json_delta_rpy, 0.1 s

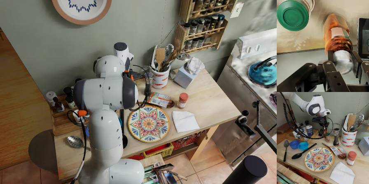R 638 -192 139, 22 -2 -98, 10 99 0, 30. Camera -236 -39 1126, 59 -18 -79, -29 -96 0

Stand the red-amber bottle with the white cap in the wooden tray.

{"arm": {"position": {"x": -9.8, "y": 8.3, "z": 24.0}, "rotation": {"roll": 0.0, "pitch": 0.1, "yaw": 0.7}, "grip": 0.17}}
